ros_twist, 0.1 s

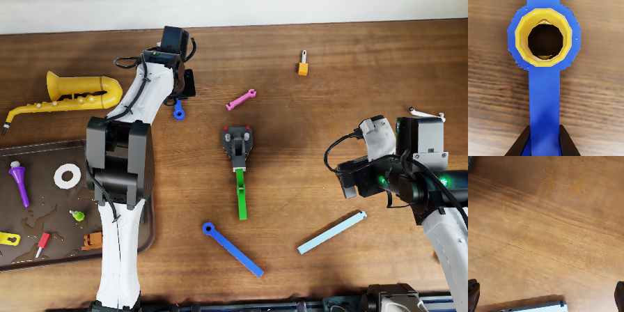R 271 -224 174, 46 14 -88, 27 -96 -1, 92. L 546 164 18, 33 6 -94, 14 -99 -2, 17. Camera 27 35 890, 36 -1 -93, -4 -100 0

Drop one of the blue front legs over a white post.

right_twist: {linear: {x: 0.000, y: 0.000, z: 0.000}, angular: {x: 0.00, y: 0.00, z: 0.00}}
right_gripper: {position: 0.092}
left_twist: {linear: {x: 0.005, y: 0.001, z: 0.004}, angular: {x: 0.01, y: -0.03, z: 0.00}}
left_gripper: {position: 0.003}
